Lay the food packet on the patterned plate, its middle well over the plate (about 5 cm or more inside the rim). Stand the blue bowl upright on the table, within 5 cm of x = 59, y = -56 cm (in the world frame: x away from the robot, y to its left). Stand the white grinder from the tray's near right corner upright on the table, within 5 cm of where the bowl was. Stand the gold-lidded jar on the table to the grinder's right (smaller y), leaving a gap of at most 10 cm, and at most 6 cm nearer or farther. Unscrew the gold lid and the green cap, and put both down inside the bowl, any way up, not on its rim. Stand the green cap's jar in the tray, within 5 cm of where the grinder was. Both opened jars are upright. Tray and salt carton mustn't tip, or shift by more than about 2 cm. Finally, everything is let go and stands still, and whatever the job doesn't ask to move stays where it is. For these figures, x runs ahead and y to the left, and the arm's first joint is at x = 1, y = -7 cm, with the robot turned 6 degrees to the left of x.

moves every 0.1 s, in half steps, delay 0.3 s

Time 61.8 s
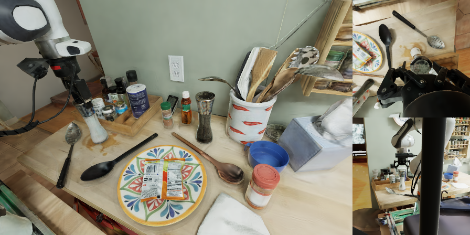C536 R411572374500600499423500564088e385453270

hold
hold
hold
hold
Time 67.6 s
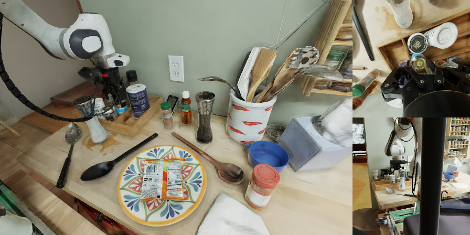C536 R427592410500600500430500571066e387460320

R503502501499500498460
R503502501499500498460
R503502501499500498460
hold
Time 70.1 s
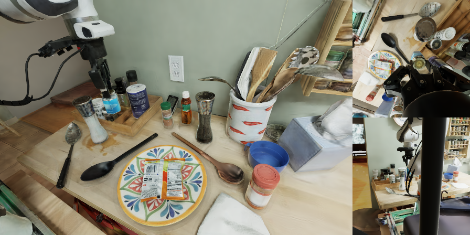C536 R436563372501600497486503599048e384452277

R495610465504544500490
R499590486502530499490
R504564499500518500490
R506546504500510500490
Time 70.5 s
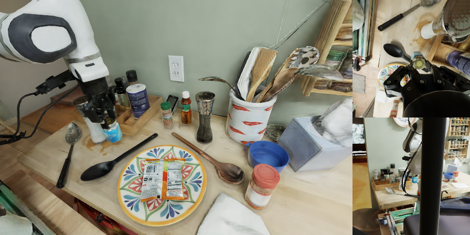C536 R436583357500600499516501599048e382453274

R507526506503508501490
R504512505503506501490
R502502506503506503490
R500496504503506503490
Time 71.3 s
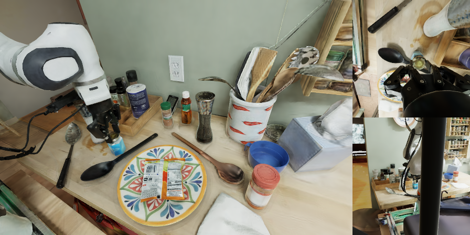C536 R436595356501600499524501597048e386452284

R500496504
R499496503
R499496503
R499496503
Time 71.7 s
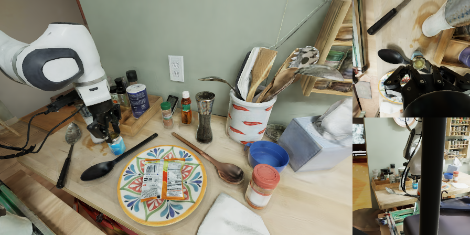C536 R436595356500600500527500596048e386452284

R499496503
hold
hold
hold
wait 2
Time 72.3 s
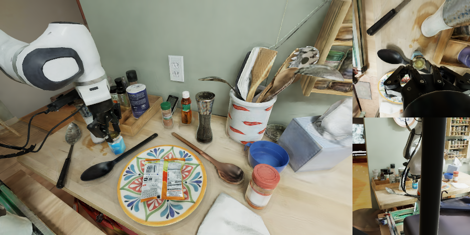C536 R436594357500600500527500596048e386452284

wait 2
R499508496
R496514495
R495518493
R495520493
R498520494499488498490
R499518496499478498490
R501516497499454498490
R501516497499434498490
R502516495499414498490
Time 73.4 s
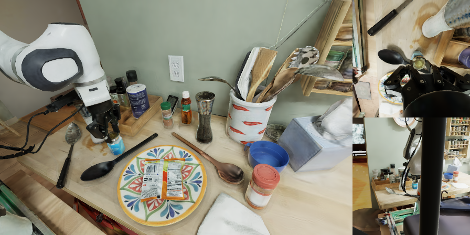C536 R435595356499600500525500597048e386452283

R504516494499402498490
R504516494499392496490
R504516494499386496490
R504516494499382496490
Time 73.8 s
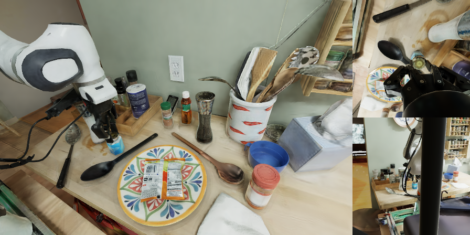C536 R435595357499600501493499600048e386452283

R503516492499382496490
R505516491499382496490
R505516491499380496490
R505516491499380496490
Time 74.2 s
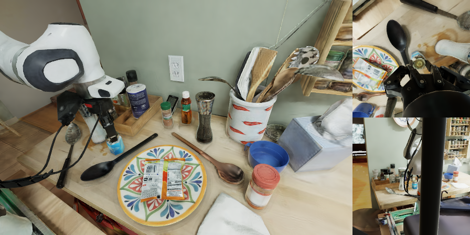C536 R435595357498600501441498581048e388452282

R503516492498380494490
R503516490498382494490
R503516490498384494490
R503516490499394496490
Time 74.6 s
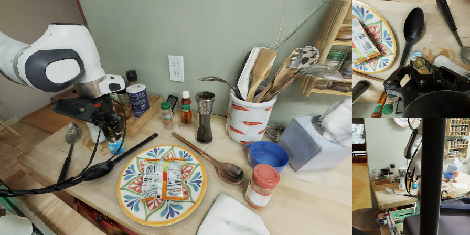C536 R435595357498600501406498535048e390453280

R502516488497404497490
R505506491497434497490
R506496493497460497490
R506484493496480495490
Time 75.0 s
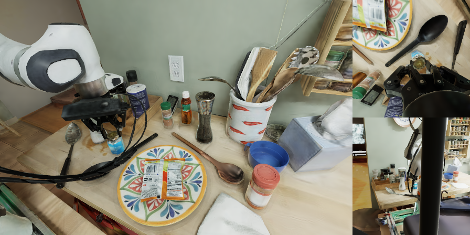C536 R435595357499600502402499480048e391453279

R507472495496488495490
R507452497497492497490
R507438497499494496490
R509434496
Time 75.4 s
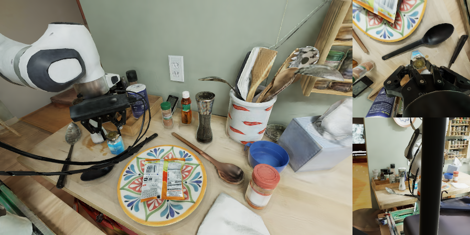C536 R435594357498600501408499461048e392453277

R511434496500498494490
R512454493500500494490
R512472493500500494490
R512488491497500493490
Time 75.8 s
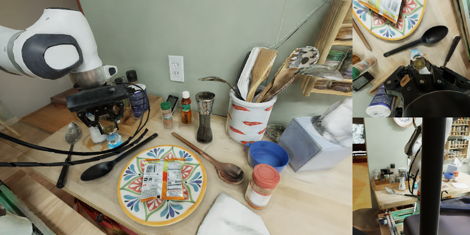C536 R434588357497600500409497458048e392454271

R512498491495500493490
R513500490495500493490
R514502492495500493490
R513502495497502493490
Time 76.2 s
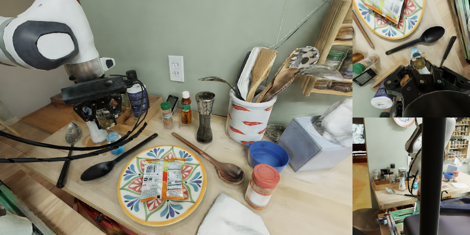C536 R434582357496600502409498458048e390455265

R509502496498502494490
R504502499
R502504499
R500504500
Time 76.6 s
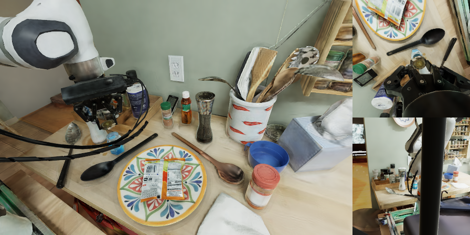C536 R435582357499600501410499457048e390455265

R500504500
hold
hold
hold
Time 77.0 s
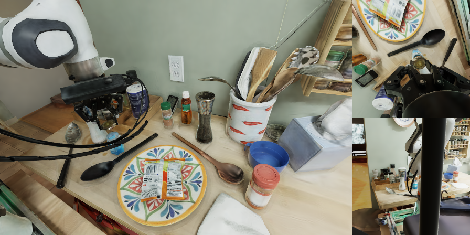C536 R436582356500600500409500458048e389455265

hold
R513484499502506499490
R526468494503510501490
R569454479504524500490
R606446464506536500490
R640448451509552501490
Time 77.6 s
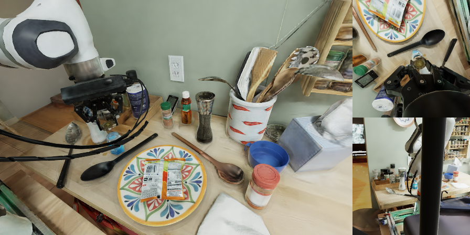C536 R437582356500600500409500459048e389455266

R658456442512564502490
R665470439510568504490
R668480442510566504490
R674490450508564503490
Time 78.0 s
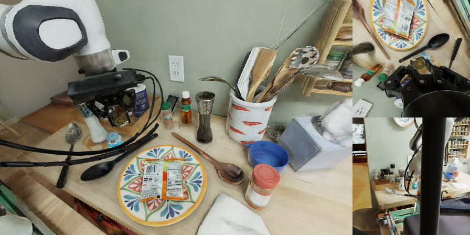C536 R452576351503600503403503477048e388455265

R678496455507562502490
R684502459504562500490
R690504463504562500490
R696508467504558499490
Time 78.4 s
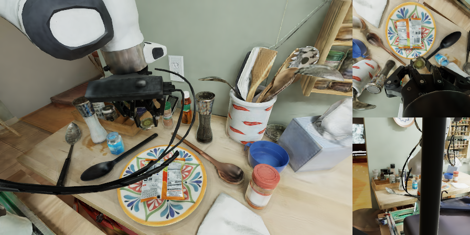C536 R476572341503599510401502511048e390454269

R704510471501556497490
R708518476496550495490
R707526480494544496490
R704542494496542500490
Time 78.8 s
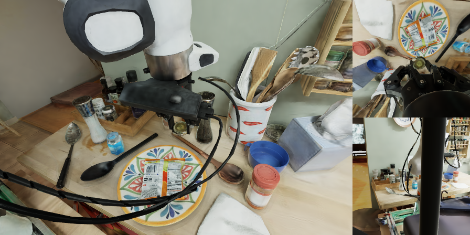C536 R500571334504599516411497545048e398455287

R700554505498542501490
R696568517503548503490
R693576525505558502490
R664596534508550503490
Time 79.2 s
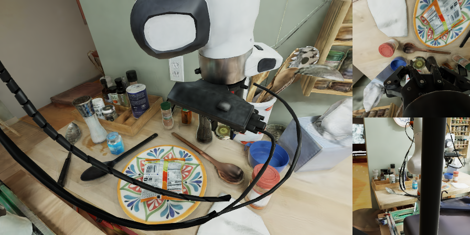C536 R528574329512598515427498568048e410464314

R636614539507540502490
R593610540505524502490
R564596537504512500490
R546572535504504499490
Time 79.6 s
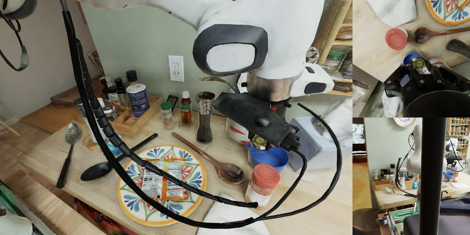C536 R552585329515598513448497585048e428482325

R539552532505502496490
R535536529507500495490
R532530526507500495490
R528516521507500495490
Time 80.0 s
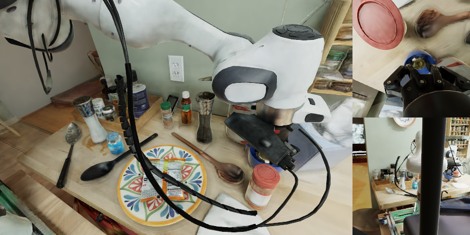C536 R559601332514598511454496589048e437495328

R525506520505500496490
R523496519505500496490
R519492520507500495490
R518492519507500497490
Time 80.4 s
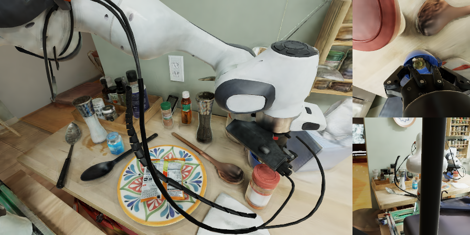C536 R560607333514598511455496589048e440500328

R516492517506500498490
R514494514
R508496510
R502500506
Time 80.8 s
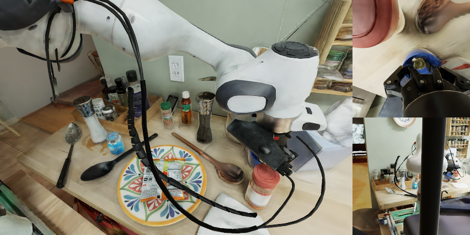C536 R562607334515598512455496589048e441501328

hold
hold
hold
hold
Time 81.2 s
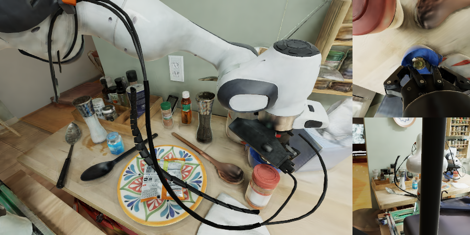C536 R563607335516598514455495589048e441502328

hold
R498498501500498500514
R498498501500498500506
R500498500500498500506
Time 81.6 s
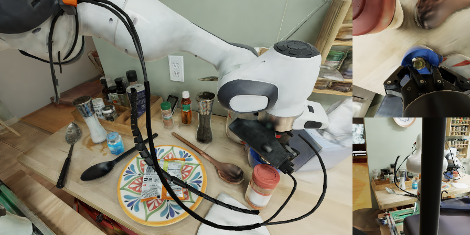C536 R563607336515598514455495589048e441502328

hold
hold
hold
hold
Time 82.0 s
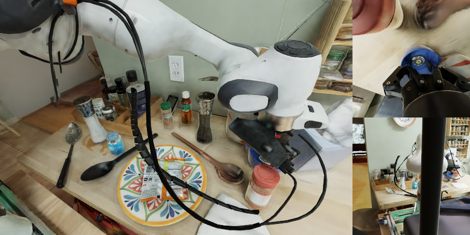C536 R563607336515598514455495589054e441502328

hold
hold
hold
hold
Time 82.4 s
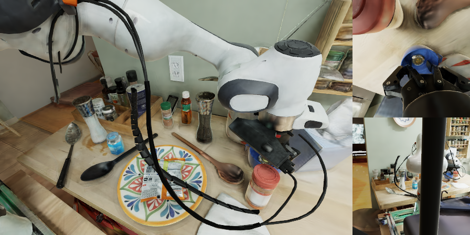C536 R563607336515598514455495589054e441502328

hold
hold
hold
R495480498
R491462495
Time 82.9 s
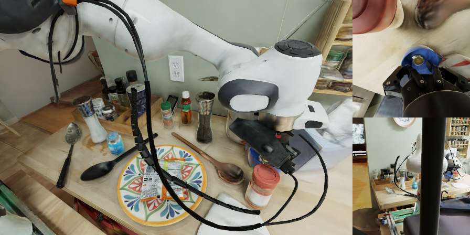C536 R563607336515598514454495589054e441502327

R477432492
R461406488499504503500
R412386490495506504500
R366378497495510509500
R322384506496514510500
R295394515496516512500
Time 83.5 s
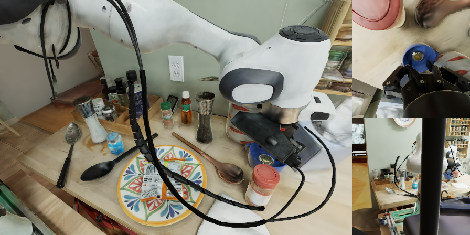C536 R563599335516598514454495588054e438497327

R279408517496516512500
R274420517498516512500
R277432530500516511505
R279440545502516510505
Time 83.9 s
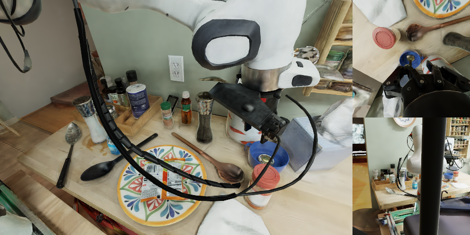C536 R546581336514599509456498590054e423480327

R291454575504516509506
R299468601506514510500
R322490637511512513500
R345502658513512512500
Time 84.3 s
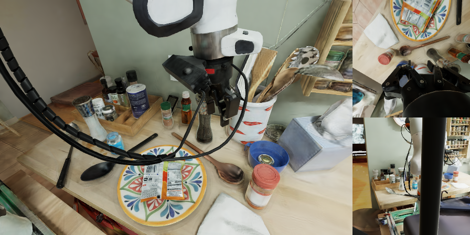C536 R519567340510599501462503593059e403463317

R378516669507514512500
R404528669497514510500
R427546658492516507505
R450560645486516503505
